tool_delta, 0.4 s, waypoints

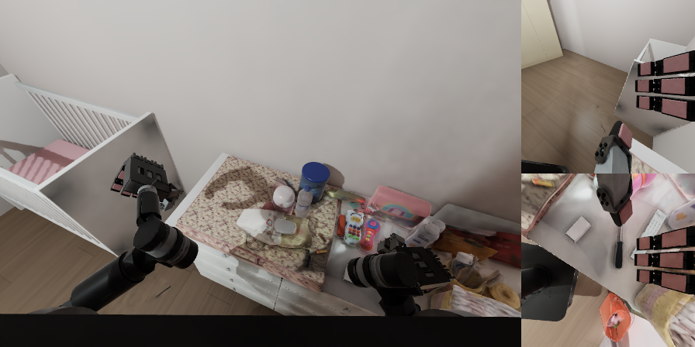R 472 760 265, 24 56 79, 66 51 -56, 59, tips -29 91 161, -23 150 177, -29 173 153, -26 194 127. L -385 584 415, 9 91 40, 92 8 -39, 61, tips -24 -98 158, -22 -160 172, -29 -182 148, -27 -201 120. Base. Camera 862, 1 73 68, 100 -1 0

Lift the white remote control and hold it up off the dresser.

R526546545478508453500t500500500i501501501m500500500r500500500 L500500500500500500499t500500500i500500500m500500500r500500500 B500500500
